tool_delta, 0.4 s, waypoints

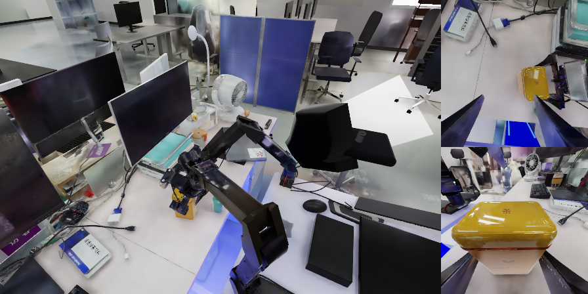R -145 757 616, -18 28 -94, -98 0 19, 88. L -145 641 529, -49 84 22, 29 -8 95, 82. Camera 825, 0 61 80, 100 0 0

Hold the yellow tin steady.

R481496508503523502501 L506554519512448492492
